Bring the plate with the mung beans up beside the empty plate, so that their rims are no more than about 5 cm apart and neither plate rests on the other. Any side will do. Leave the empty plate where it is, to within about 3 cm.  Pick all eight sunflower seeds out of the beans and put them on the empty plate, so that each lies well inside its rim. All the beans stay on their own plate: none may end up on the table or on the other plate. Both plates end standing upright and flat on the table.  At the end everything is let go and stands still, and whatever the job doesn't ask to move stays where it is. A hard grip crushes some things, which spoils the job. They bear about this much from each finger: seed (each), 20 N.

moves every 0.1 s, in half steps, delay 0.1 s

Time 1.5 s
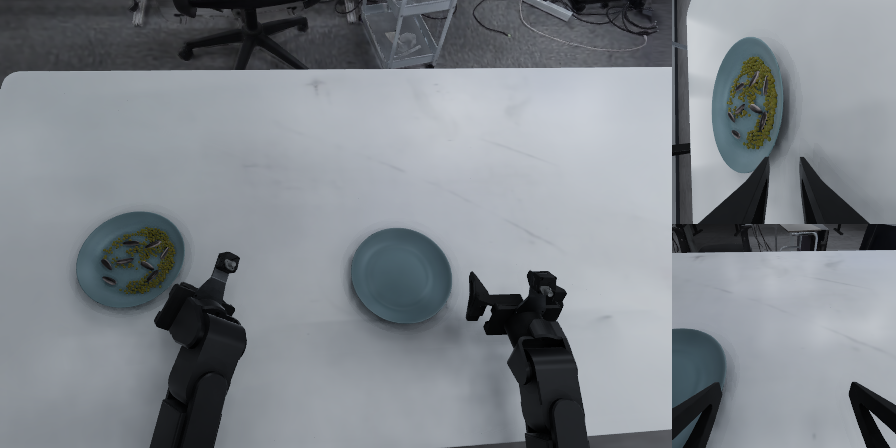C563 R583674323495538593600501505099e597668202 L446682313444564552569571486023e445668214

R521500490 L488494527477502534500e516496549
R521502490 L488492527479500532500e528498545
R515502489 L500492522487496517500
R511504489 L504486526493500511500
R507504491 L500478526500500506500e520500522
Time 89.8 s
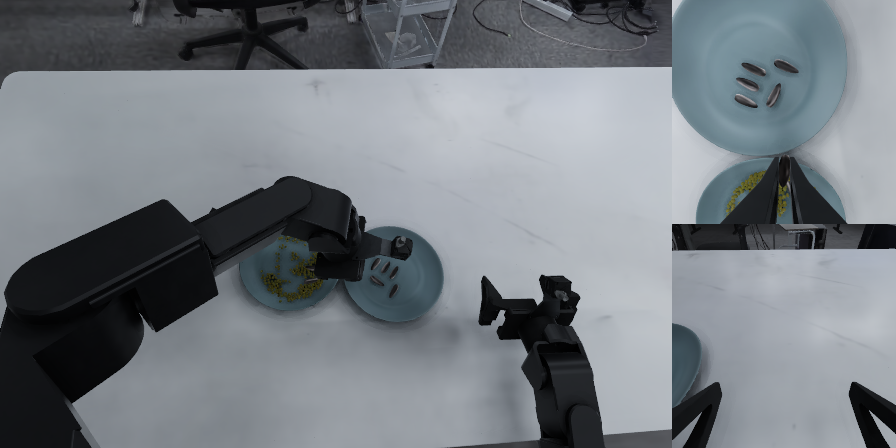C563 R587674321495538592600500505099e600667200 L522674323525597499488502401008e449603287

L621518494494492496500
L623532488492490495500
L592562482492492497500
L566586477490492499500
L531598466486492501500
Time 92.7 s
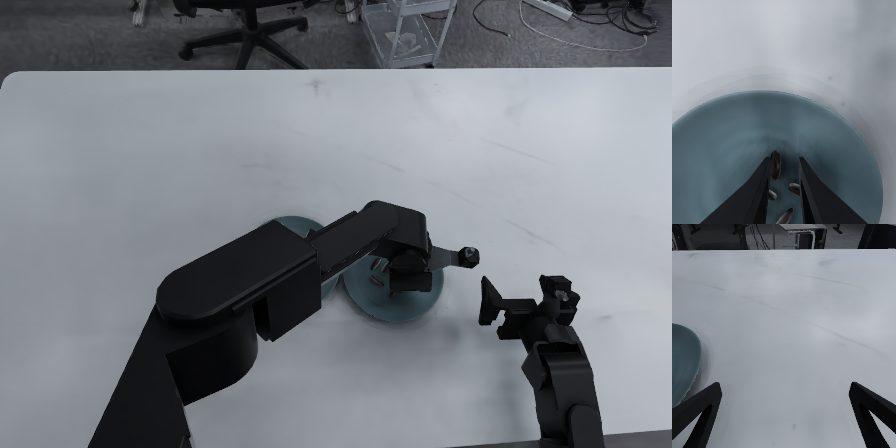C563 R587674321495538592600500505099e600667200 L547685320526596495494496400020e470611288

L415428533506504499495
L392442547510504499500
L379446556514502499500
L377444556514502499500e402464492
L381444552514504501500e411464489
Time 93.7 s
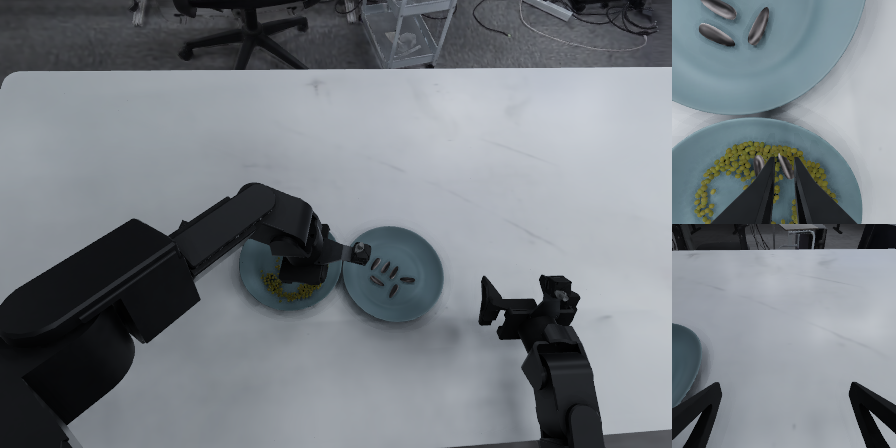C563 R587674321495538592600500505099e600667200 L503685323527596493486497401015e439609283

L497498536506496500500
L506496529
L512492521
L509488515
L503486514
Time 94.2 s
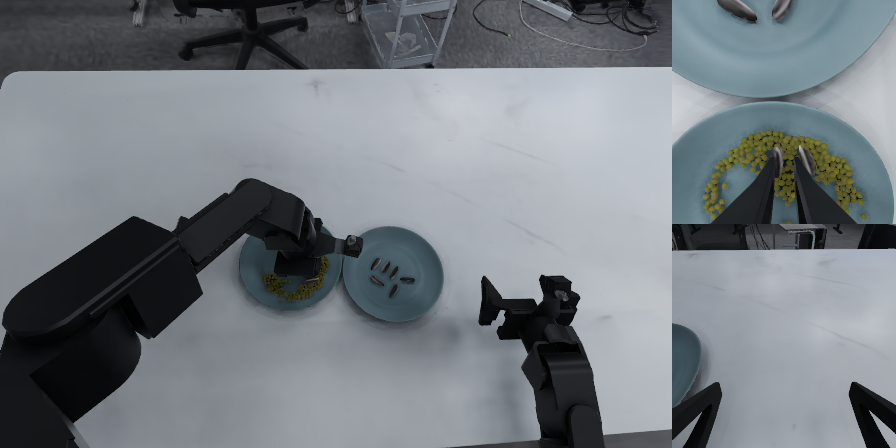C563 R587674321495538592600500505099e600667200 L502688327527596495488498401015e441610283

L503486514
L503486514
L503486512
L505486512
L505486510
L503486510
L501490508
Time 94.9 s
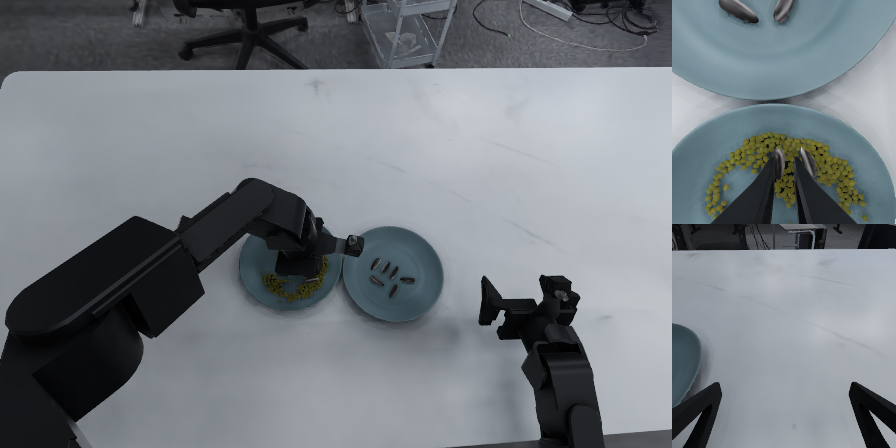C563 R587674321495538592600500505099e600667200 L503688327527596495488498401015e441610283

L500490506
L500492506
L500492506
L500492506
L500492506
L500492506
L500492506
L498494506
L498494506
L498496506
L498498502
L500498502
L500500500
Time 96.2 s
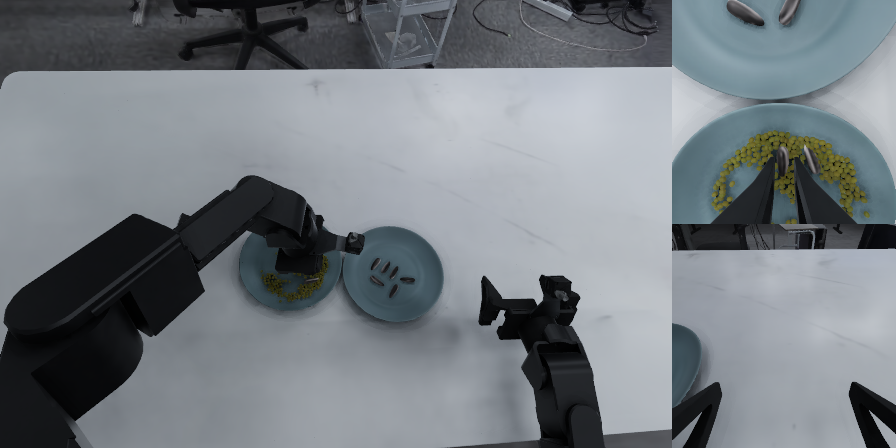C563 R587674321495538592600500505099e600667200 L503687328527596496488499401015e441609284

hold
L500504500
L500510498
L500520498
L500528494
L503526490
L503522486
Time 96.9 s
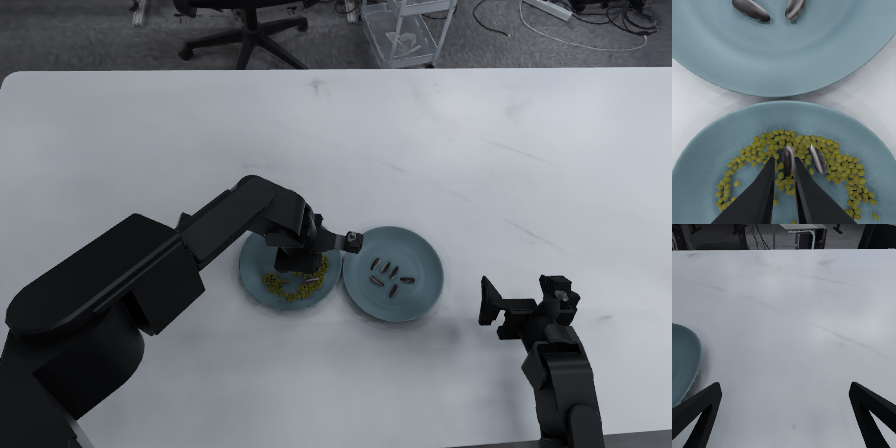C563 R587674321495538592600500505099e600667200 L502687329527596498488501401015e442609284

L503520484
L503522484
L503522484
L503522484
L503520484
L501516486
L499514488
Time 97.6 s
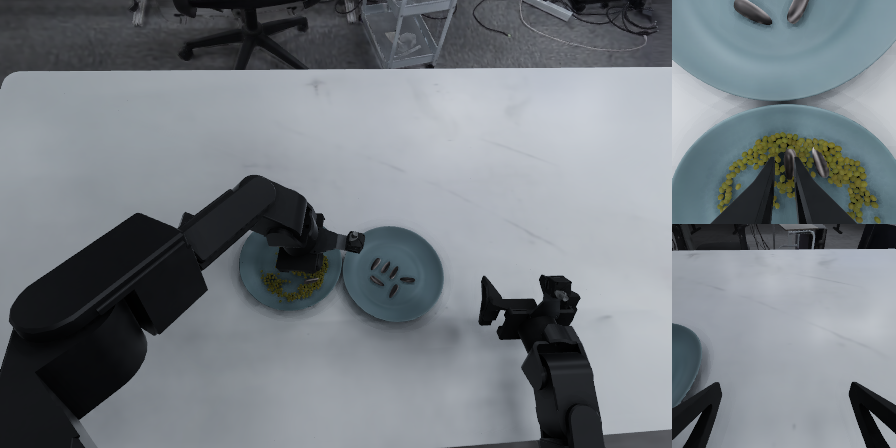C563 R587674321495538592600500505099e600667200 L503687329527596497488501401015e442609284

L499514488
L499514488
L499514488
L499514488
L499510490
L500504496
L500504498
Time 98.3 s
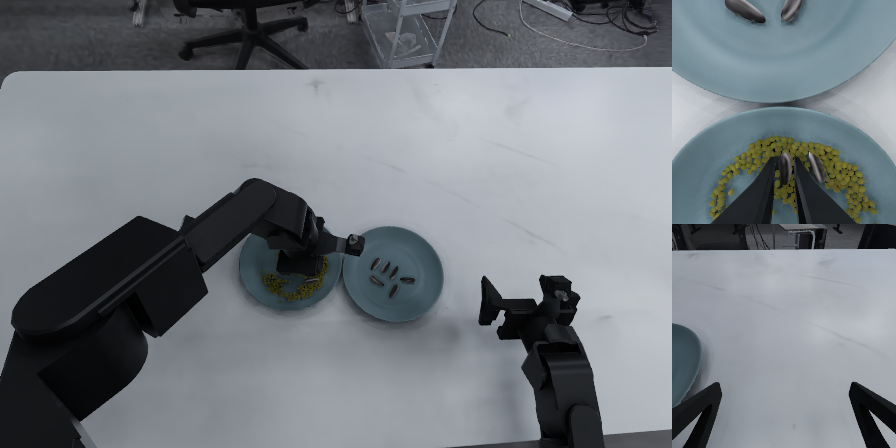C563 R587674321495538592600500505099e600667200 L503689328527596497488500401015e442610284

L500504498
L498504498
L498502498
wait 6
L500506498
L500508498
L498508498500500502495
L498508498500500502495
L500508498
L498508498
L498508498
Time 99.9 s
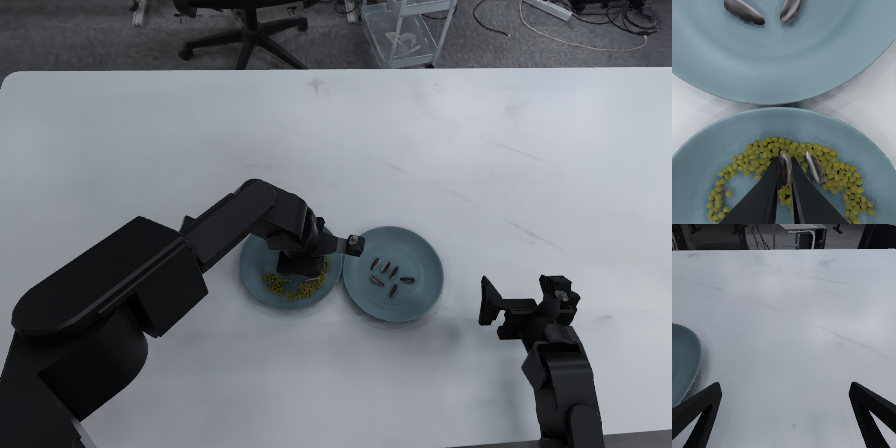C563 R587674321495538592600500505099e600667200 L503689328528596497488500401009e442610284

L498508498
L498492498
L498476498
L500464500
L500452506
L493458515
L492464523508500499500
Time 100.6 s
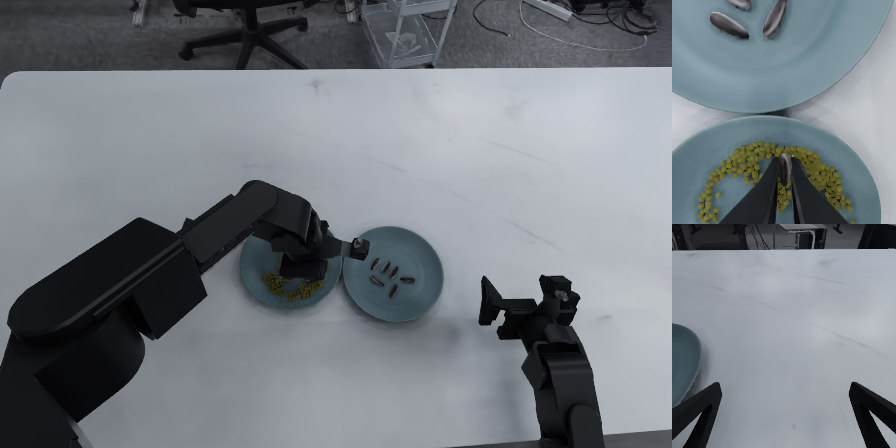C563 R587674321495538592600500505099e600667200 L504687324527596493487496401009e441610283

L494468526508500499500
L492468525508498501500
L492468527506498500500
L492468525506498499500
L494474524506498500500
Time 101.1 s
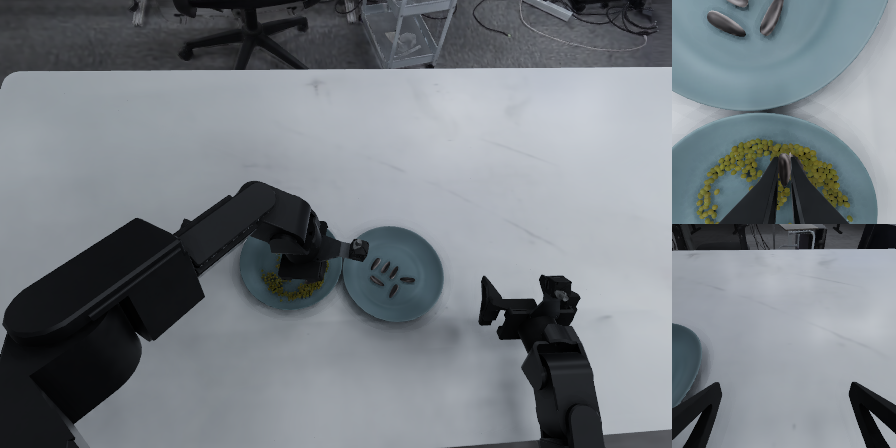C563 R587674321495538592600500505099e600667200 L504687324526596493487497401009e440610283

L494474524
L500474522
L500476520
L501484512
L502492504
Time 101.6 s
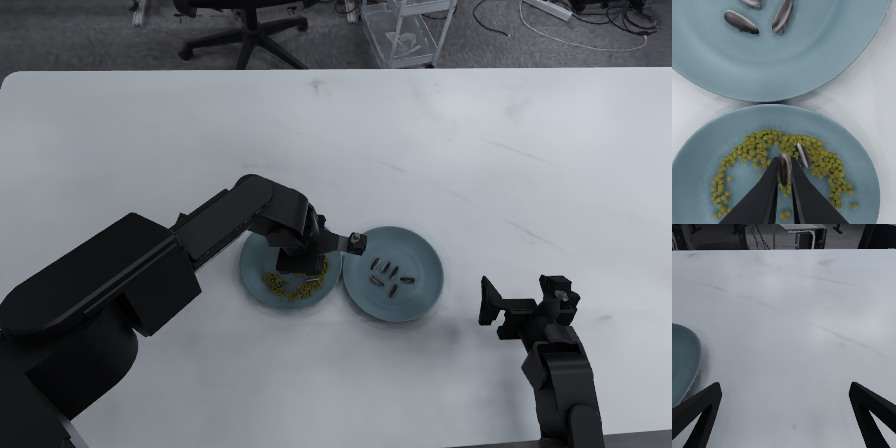C563 R587674321495538592600500505099e600667200 L503684327526596496487499401009e440608284

hold
hold
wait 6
L506486502500498496500
L512472505500494494500
L541464513501488490500
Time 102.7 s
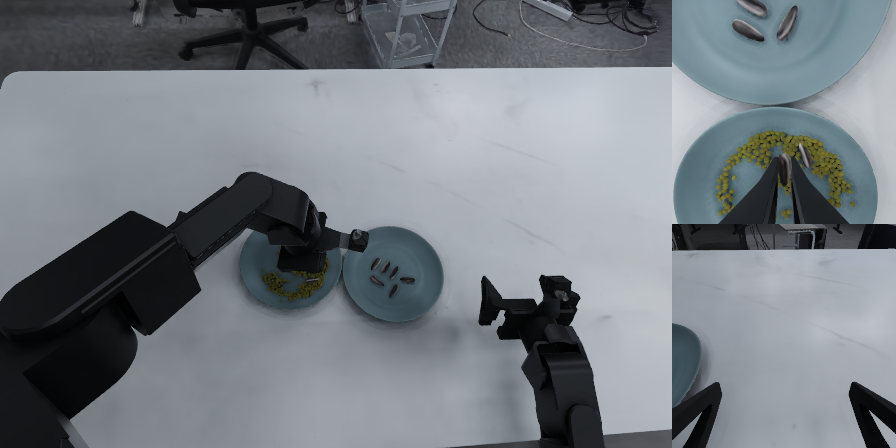C563 R587674321495538592600500505099e600667200 L505681327528596496490499401009e441608284

L571464520501484486500
L599480520501486484500
L625494518499488482500
L629508519498486482500
L617520518495482484500
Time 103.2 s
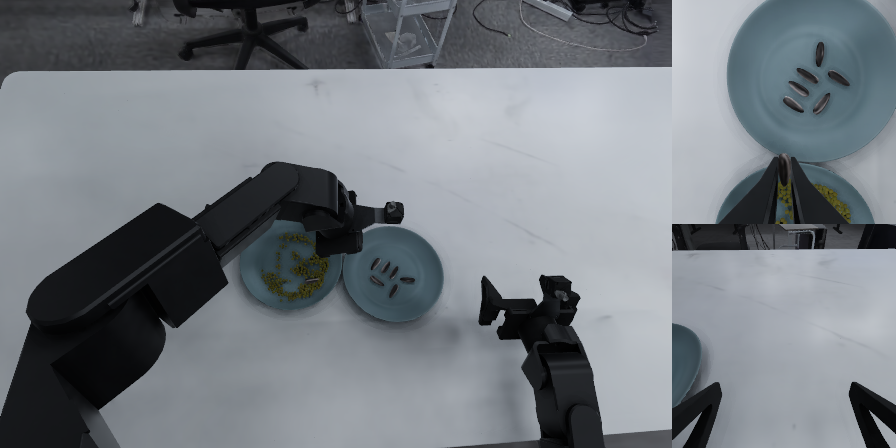C563 R587674321495538592600500505099e600667200 L526673335541591504505502400009e449608286

L584552507495482486500
L563580495493486487500e559560487
L528592480489492493500
L515604461484494497500
L508596454486498501500
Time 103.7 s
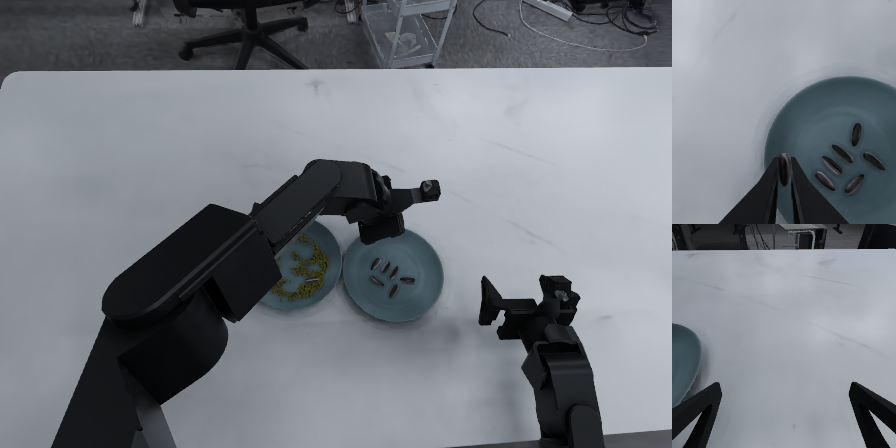C563 R587674321495538592600500505099e600667200 L538677343549586512515505401009e461611288

L508584454486500501500
L512574453488502501500
L512570449488502503500
L512566447488504503500
L514564447488504501500
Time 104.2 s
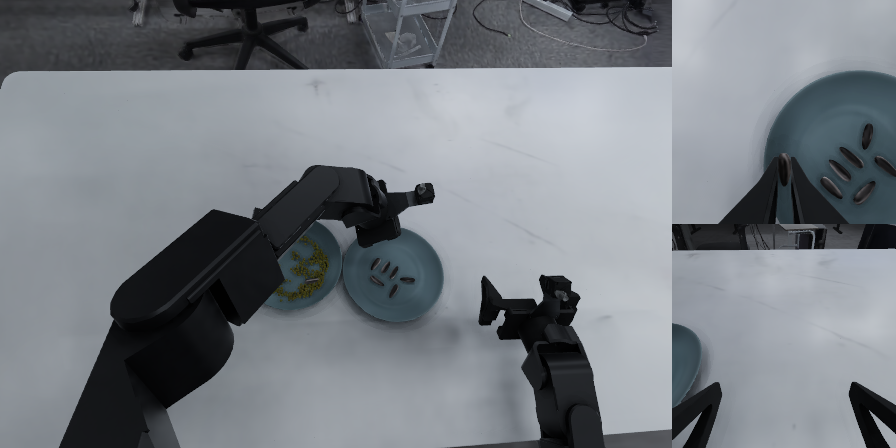C563 R587674321495538592600500505099e600667200 L537679344549586513517505402009e463613287

L512564449488504501500
L512566449488504501500
L511554459490502503500
L508524479
L504502496
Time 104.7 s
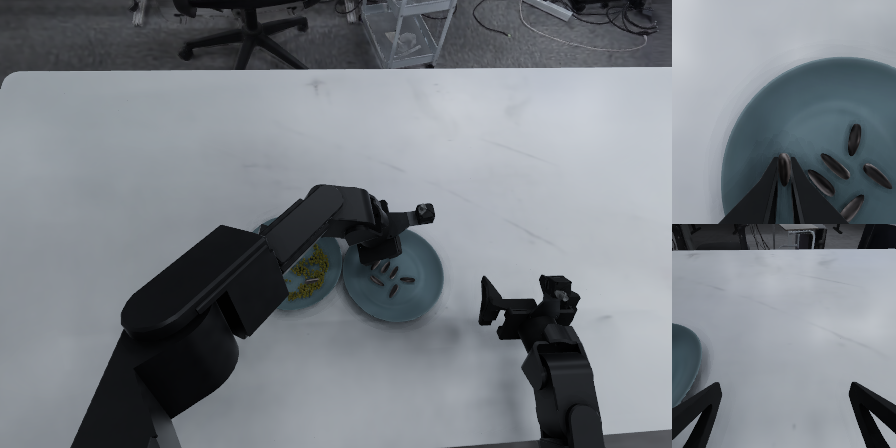C563 R587674321495538592600500505099e600667200 L539687337549587508515500401009e464617286

hold
hold
L498498500500500500514
L498496500500500500514
L496482502500498502509
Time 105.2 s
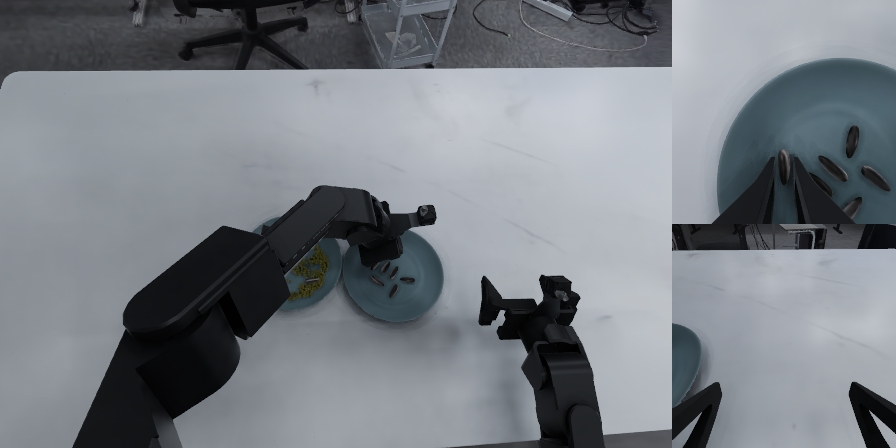C563 R587674321495538592600500505099e600667200 L539687337548587507515500401021e463617286

L496468502498498504500
L484442495499498508492
L460420499501492512492
L426432492503494510500
L407454482503494512500
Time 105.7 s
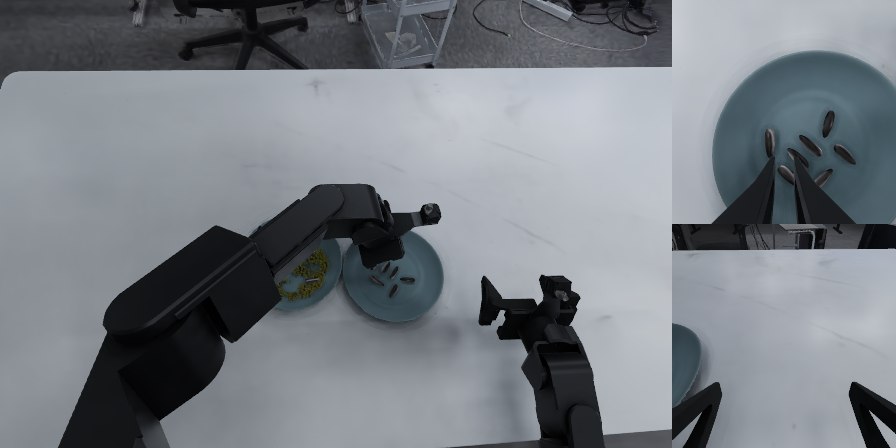C563 R587674321495538592600500505099e600667200 L533679333538592505519497402014e455617284

L394472473501494514500
L399482463501494514500
L401492458499494514500
L406500450495496512500
L419518461495494512500
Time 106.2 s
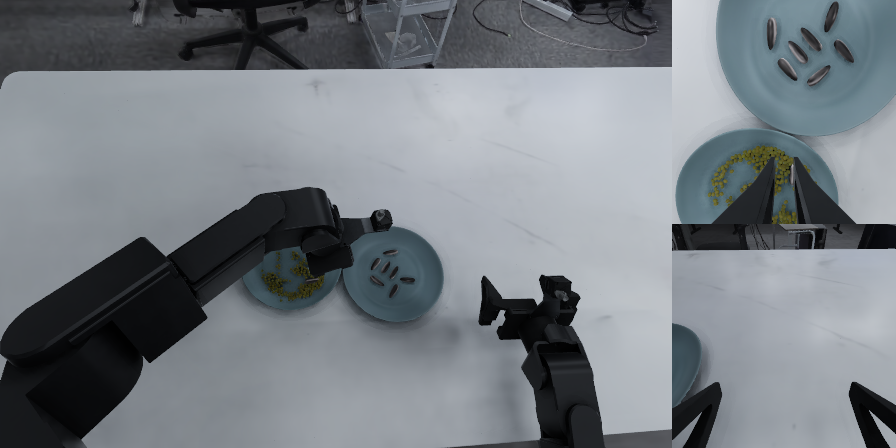C563 R587674321495538592600500505099e600667200 L507676325523597506526500403014e436616279

L434536470497494514500
L469544481497498508500
L495544490
L498536498
L496532502
